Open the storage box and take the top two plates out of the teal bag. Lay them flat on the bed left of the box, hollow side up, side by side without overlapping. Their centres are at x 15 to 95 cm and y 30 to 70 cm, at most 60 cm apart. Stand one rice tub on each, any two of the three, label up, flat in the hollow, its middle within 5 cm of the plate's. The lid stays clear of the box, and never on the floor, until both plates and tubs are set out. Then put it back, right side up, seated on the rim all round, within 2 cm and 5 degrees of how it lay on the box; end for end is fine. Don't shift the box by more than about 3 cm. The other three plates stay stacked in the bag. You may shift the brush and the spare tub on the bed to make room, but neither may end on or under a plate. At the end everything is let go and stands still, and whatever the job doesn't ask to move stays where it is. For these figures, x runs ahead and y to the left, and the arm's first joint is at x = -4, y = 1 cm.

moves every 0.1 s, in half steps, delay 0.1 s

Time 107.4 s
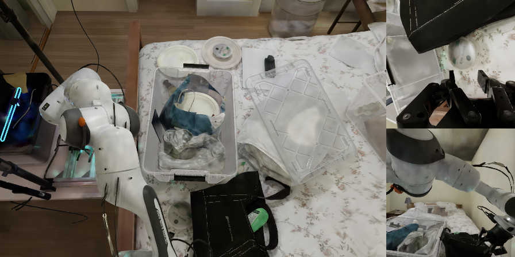C563 R479750262520578559471562427043e436657330

R503586516518492489500
R503588516520492487500
R501584516520492487500
R502580512518494489500
R500570508514494489500
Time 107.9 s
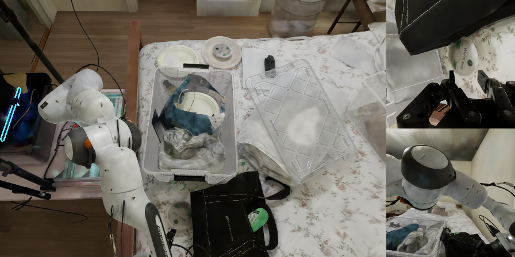C563 R480767267523568570475573437043e435669323

R502558506512494490500
R502536502506492492500
R504526502504494492500
R504522500504494492500
R504520502504494492500
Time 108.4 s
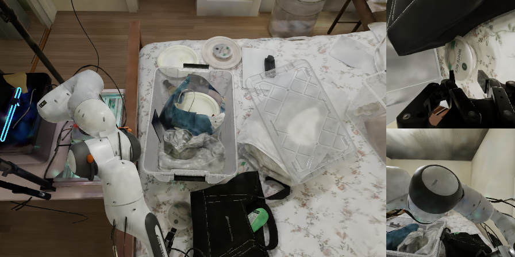C563 R479777269524562575478579442043e433679318

R502520502504496492500
R500522500504496492500
R500520500504496492500
R500520500502496494500
R500518500502496494500
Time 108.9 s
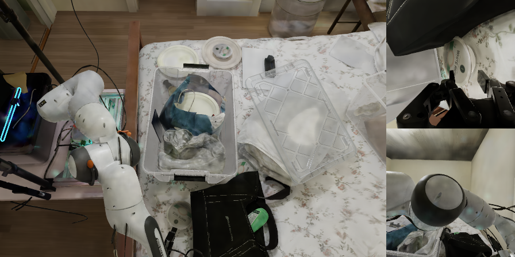C563 R480780270524559577479581445043e432684316

R502512500500496494500
R502504498500496494500
hold
R500498496
hold
